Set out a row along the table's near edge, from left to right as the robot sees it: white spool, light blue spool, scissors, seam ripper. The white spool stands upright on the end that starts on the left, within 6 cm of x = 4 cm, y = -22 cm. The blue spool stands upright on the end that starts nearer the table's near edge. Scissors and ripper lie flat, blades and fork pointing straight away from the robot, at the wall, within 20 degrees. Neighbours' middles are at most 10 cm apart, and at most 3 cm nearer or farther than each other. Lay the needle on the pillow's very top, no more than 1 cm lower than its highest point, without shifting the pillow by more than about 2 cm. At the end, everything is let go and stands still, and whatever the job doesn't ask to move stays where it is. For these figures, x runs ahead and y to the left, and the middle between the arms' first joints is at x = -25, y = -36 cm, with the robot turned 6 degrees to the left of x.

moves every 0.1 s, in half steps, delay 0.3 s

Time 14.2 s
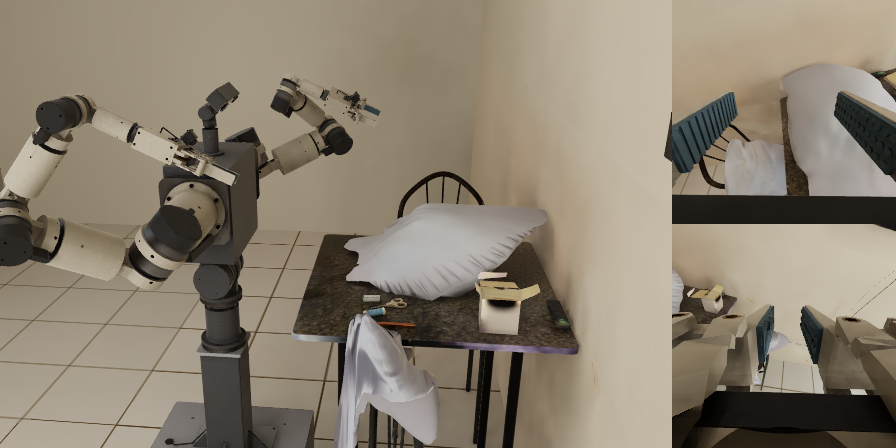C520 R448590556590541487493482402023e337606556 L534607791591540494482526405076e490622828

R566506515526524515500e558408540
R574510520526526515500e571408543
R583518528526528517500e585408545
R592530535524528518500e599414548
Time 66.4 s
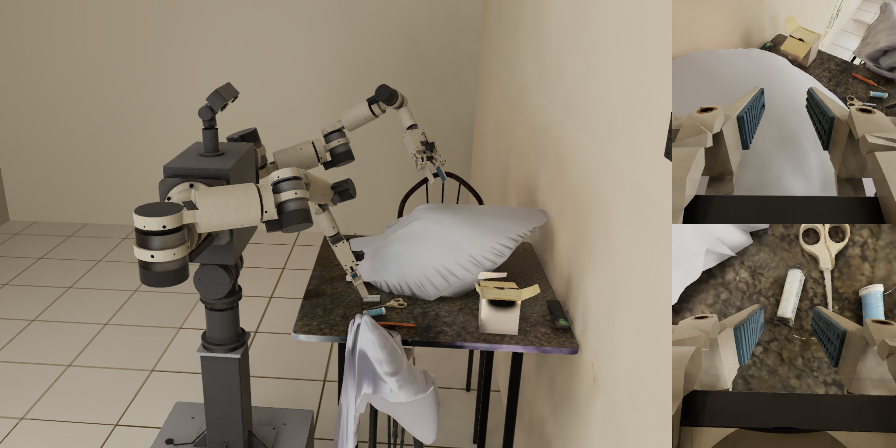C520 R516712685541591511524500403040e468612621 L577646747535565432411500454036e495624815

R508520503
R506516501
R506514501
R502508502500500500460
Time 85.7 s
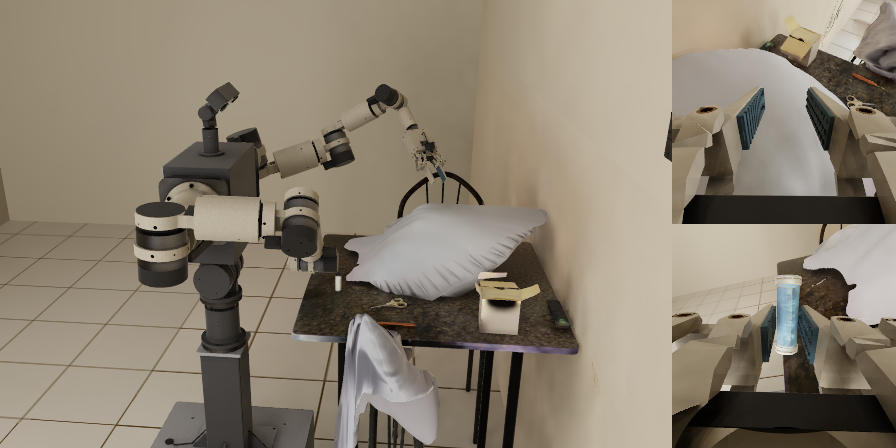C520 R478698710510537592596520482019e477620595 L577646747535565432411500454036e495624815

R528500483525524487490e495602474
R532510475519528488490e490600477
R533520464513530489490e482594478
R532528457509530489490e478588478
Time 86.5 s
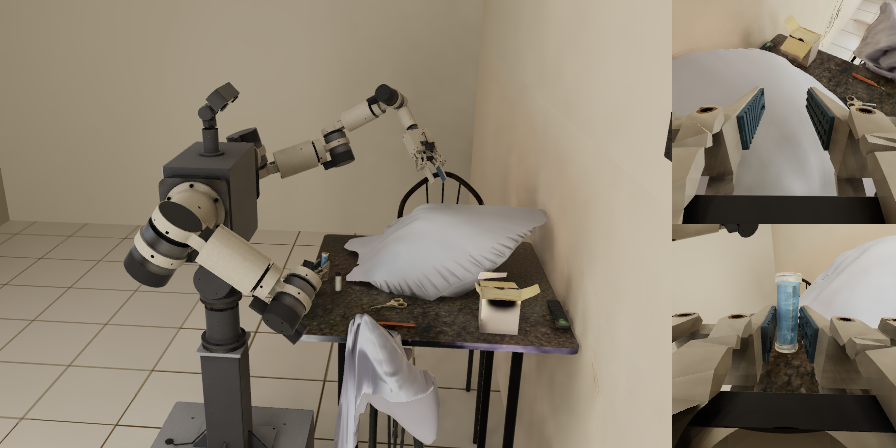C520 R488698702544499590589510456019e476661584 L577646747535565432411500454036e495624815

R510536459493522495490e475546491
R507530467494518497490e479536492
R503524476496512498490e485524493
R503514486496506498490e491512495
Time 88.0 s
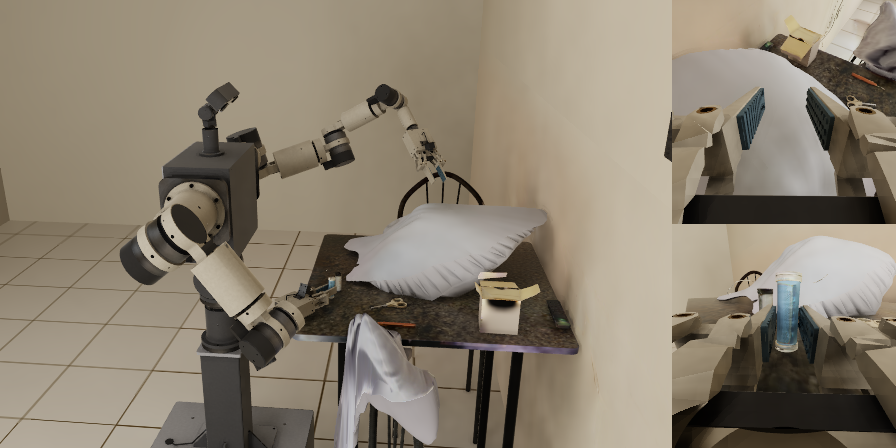C520 R493710688567500574574500433019e467679580 L577646747535565432411500454036e495624815

R500504500
R500504500
R500504500
R500504500
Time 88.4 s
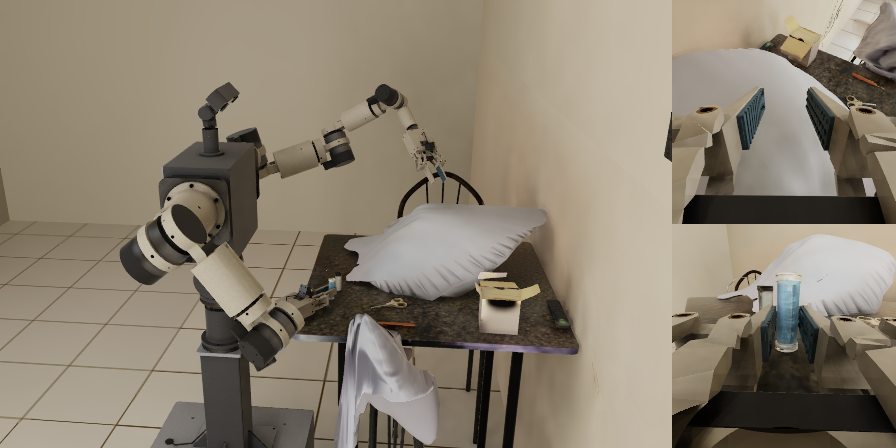C520 R493711688567500574574500433019e467680580 L577646747535565432411500454036e495624815

R500504500
R500504500
R500504500
R500504500
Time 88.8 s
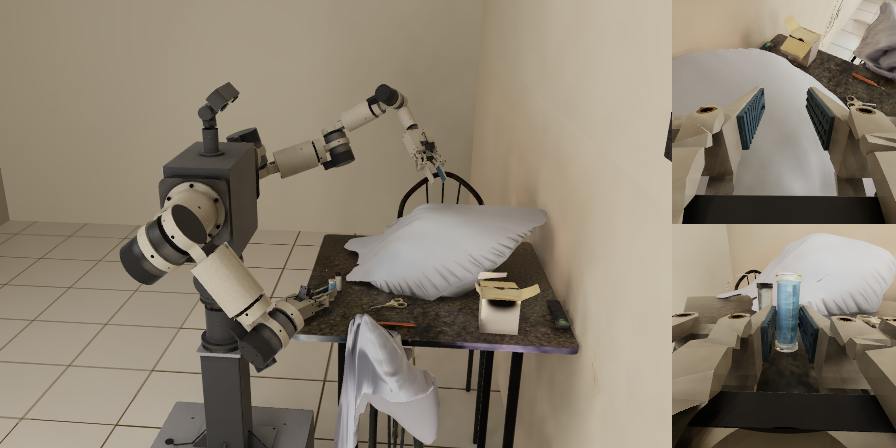C520 R493712688567500574574500433019e466680580 L577646747535565432411500454036e495624815

R500504502
R498504502
R498504500
R500500500
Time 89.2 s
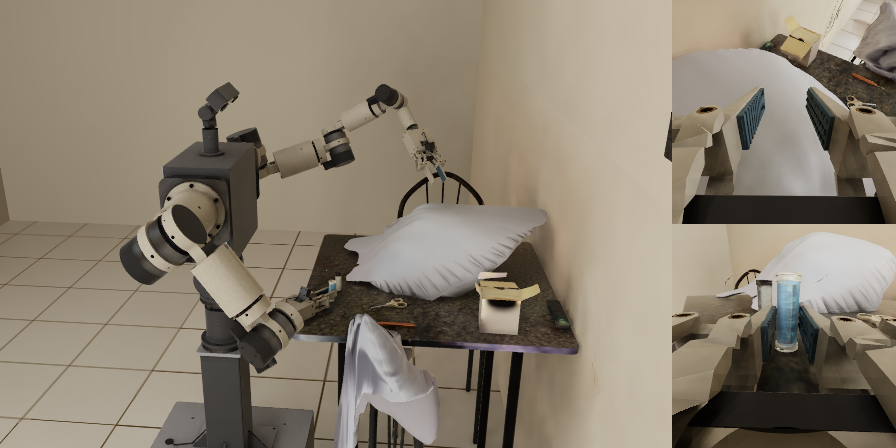C520 R493713688567500574574500433019e466681580 L577646747535565432411500454036e495624815

hold
hold
hold
R500502500500500500520
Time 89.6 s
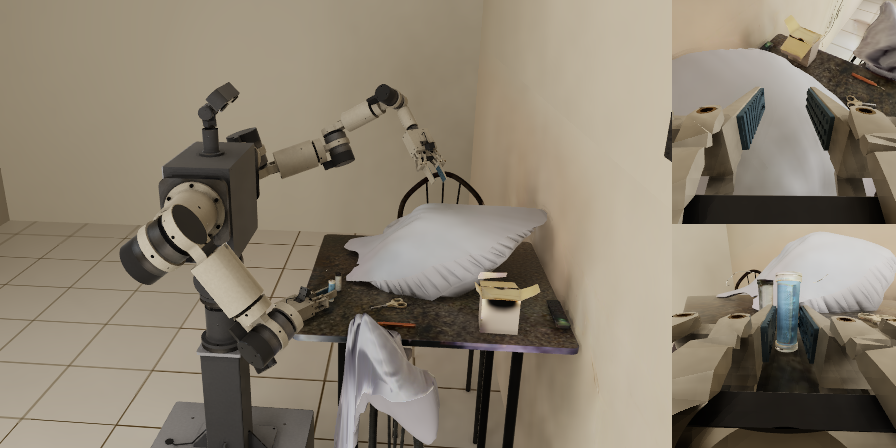C520 R493713688567500574574500433019e466681581 L577646747535565432411500454036e495624815

R500502500500500500520
R500500500500500500517
hold
hold
hold
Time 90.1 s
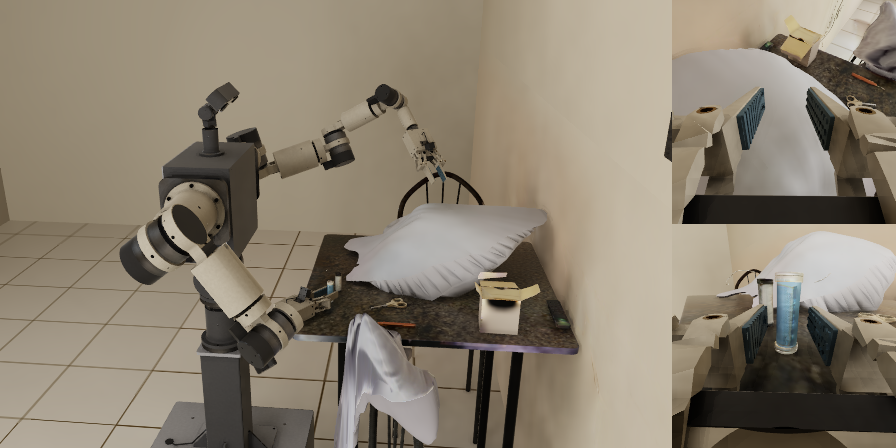C520 R493713688567500574574500433036e466681580 L577646747535565432411500454036e495624815

hold
R500476500
R500450500
R502440500
R500436500
R500436500
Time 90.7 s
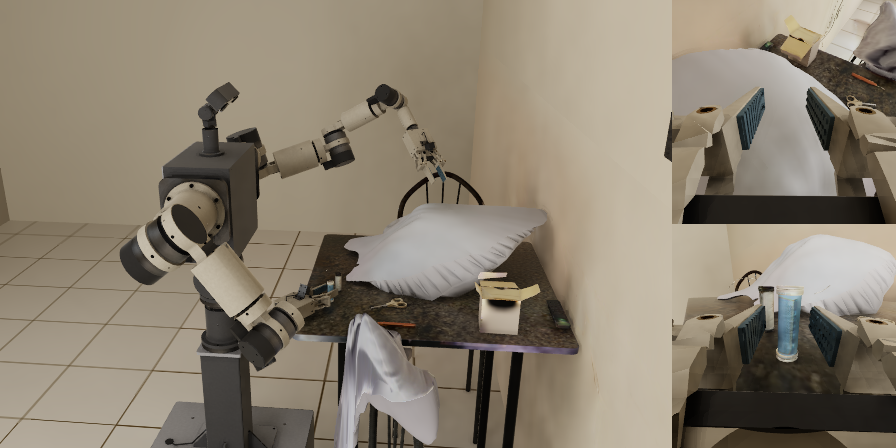C520 R493709688567500574574500433037e467679580 L577646747535565432411500454036e495624815

R502436500
R502464498
R500492498
hold
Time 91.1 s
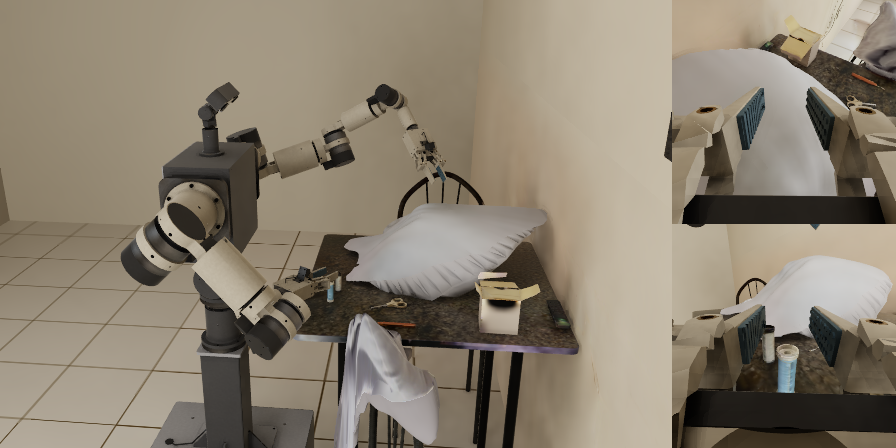C520 R493696688567500574574500433037e470673578 L577646747535565432411500454036e495624815

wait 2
R518472498493504511500
R536444494484510522500
R539434492484512524500
R538432494484510524500
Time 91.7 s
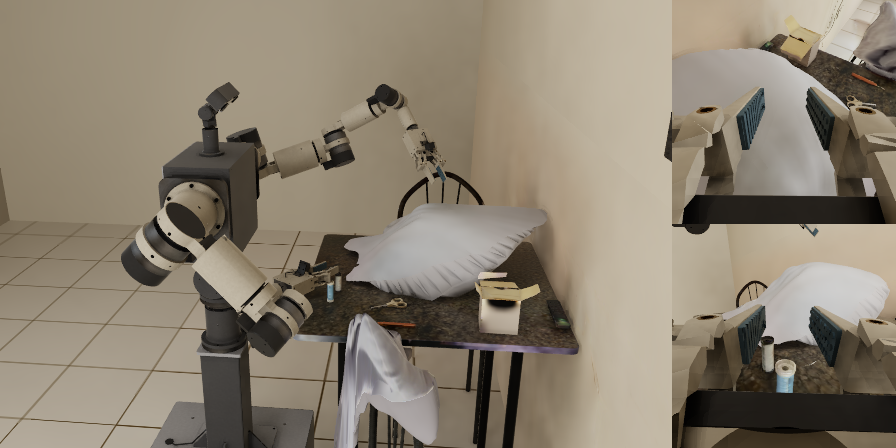C520 R494692688568502574574501432037e472669578 L577646747535565432411500454036e495624815

R538432494484510524500
R536430496484510524500
R538430496484510524500e513364513
R538430494486510524500e501348508
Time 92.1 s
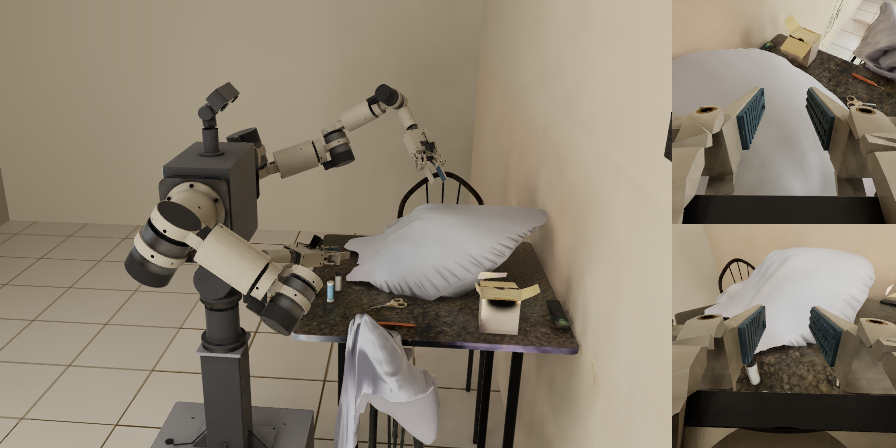C520 R502680686571525566567504426037e478653578 L577646747535565432411500454036e495624815

R540428494484510522500
R540428494484510522500
R538428494484510524500e455352513
R540428494484512524500e424320524
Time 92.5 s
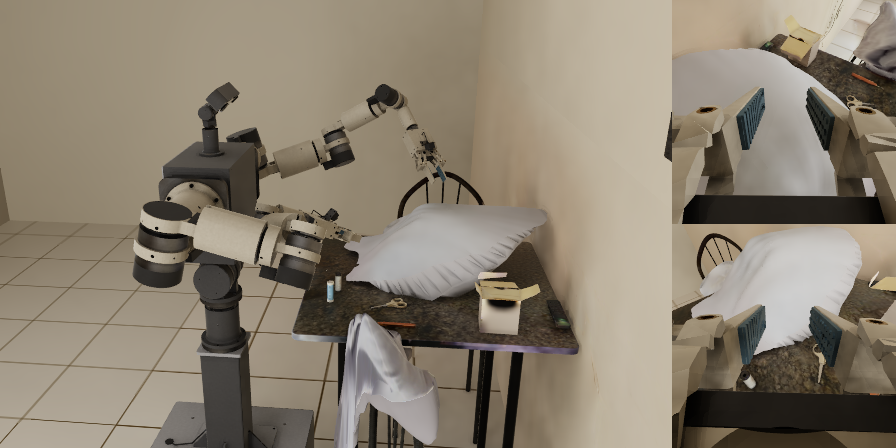C520 R511666684569546556560507420037e479625581 L577646747535565432411500454036e495624815

R526448495493508509500
R508480501
hold
hold
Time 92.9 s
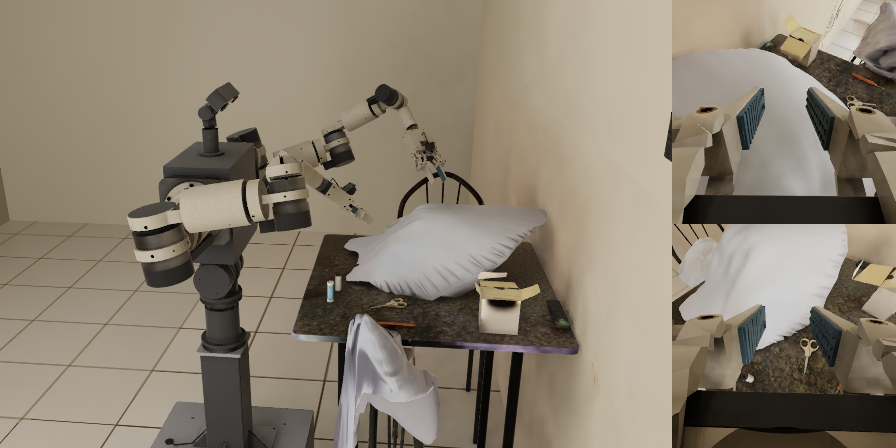C520 R518653683563564544552507415037e470597583 L577646747535565432411500454036e495624815

hold
R502498502e500500502
R507498509504500500500e500500504
R514498523510502499500e501502508
R523498530514504499500e503506514
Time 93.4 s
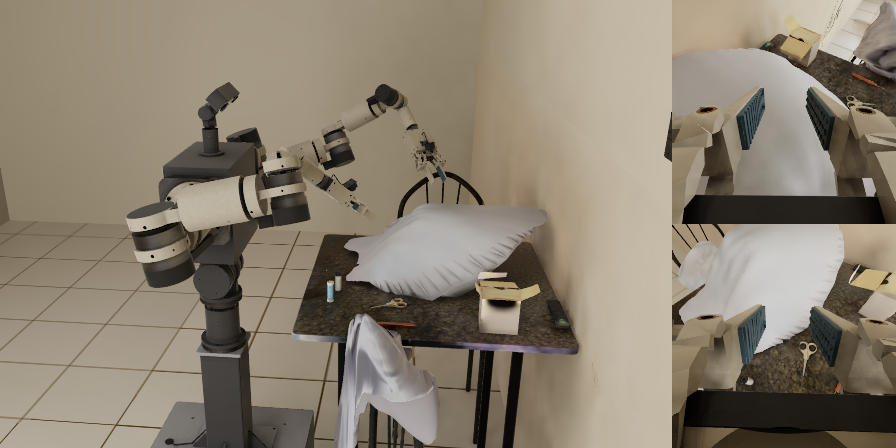C520 R519652683564563544552507415037e469594584 L577646747535565432411500454036e495624815

R528498539516502500500e506508517
R531498547518500500500e506510519
R531500551522500500500e504510524
R528504555522498502500e505512526
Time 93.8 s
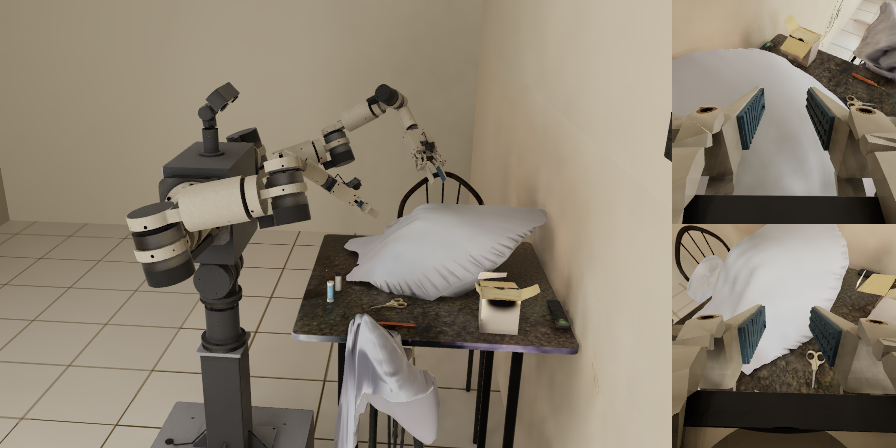C520 R523651688565559549551514415037e469595586 L577646747535565432411500454036e495624815

R526510560520496502500e505514532
R520516560518494502500e505516534
R512526559515490505500e505518534
R506536556511488507500e503518534
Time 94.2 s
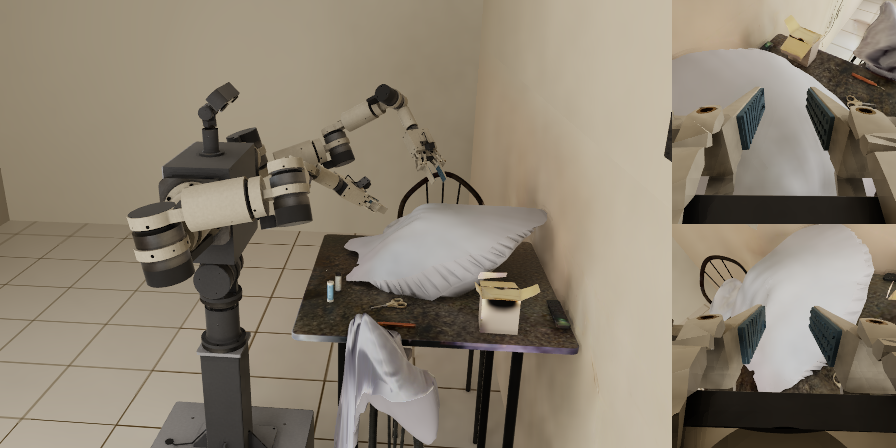C520 R529651700564550558552529419037e470597591 L577646747535565432411500454036e495624815

R497548551507486509500e502518536
R490562543501484510500e502520536
R485576532495484513500e500520536
R482586518490486515500e500520536
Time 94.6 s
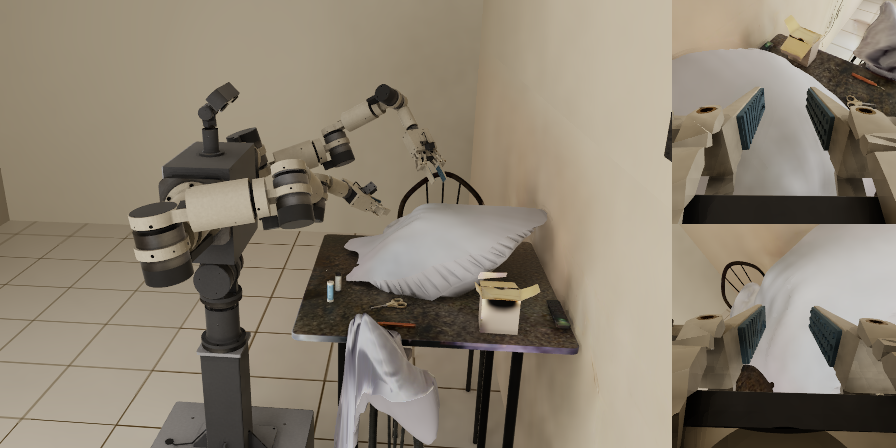C520 R531658713556546569556539427037e471601599 L577646747535565432411500454036e495624815

R484596502482490516500e498520536
R484602486478492516500e496520537
R491602469473496515500e497522532
R497600452469500515500e495520531
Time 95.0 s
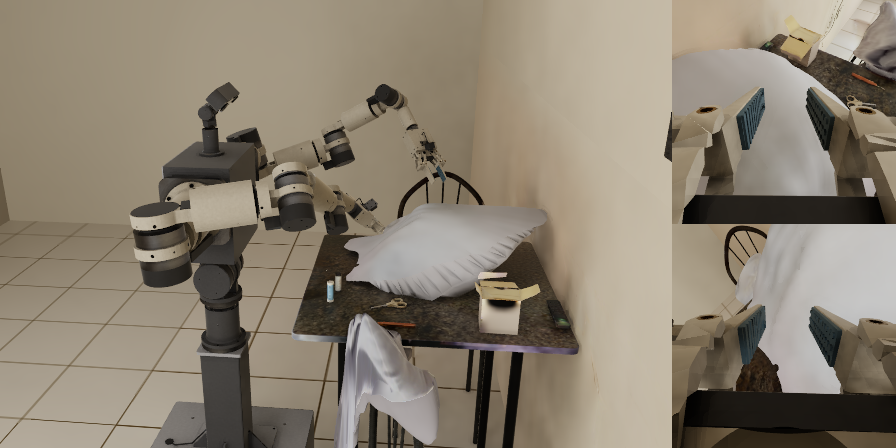C520 R527675719543556571560542432037e471605606 L577646747535565432411500454036e495624815

R506594439467504513500e495520531
R513582428467510509500e495518529
R518570422466512505500e493516525
R522556421468514505500e493516525
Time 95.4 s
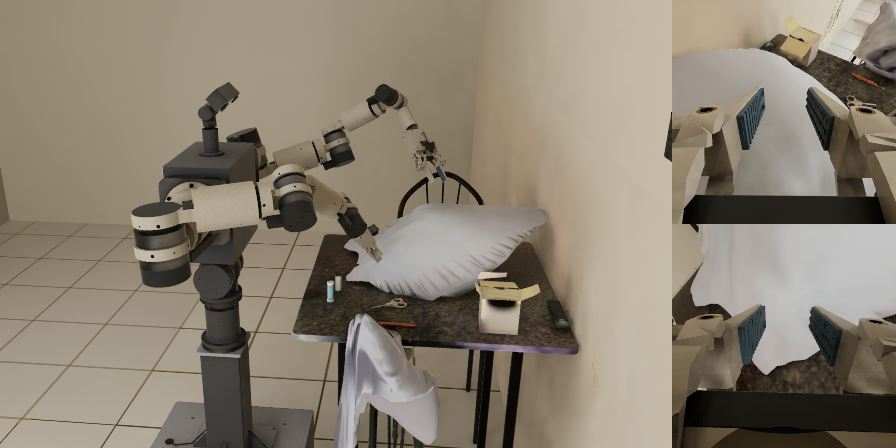C520 R526697710533574558556534424037e470609614 L577646747535565432411500454036e495624815

R524542423470516503500e494514523
R525530429474516499500e494512519
R524520439480514498500e495508515
R521512450484512498500e495506511
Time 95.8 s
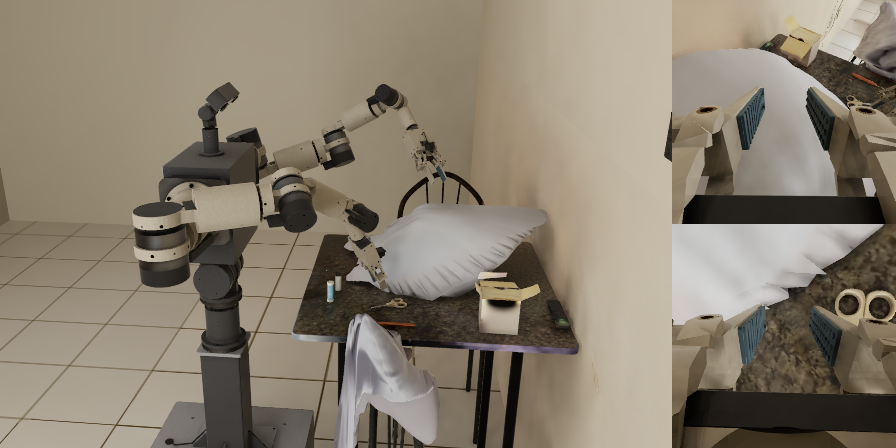C520 R530711693534588534546516413037e469613619 L577646747535565432411500454036e495624815

R514506462488510497500e497504508
R508502481494504499500e498502504
R503500494e500502502
hold
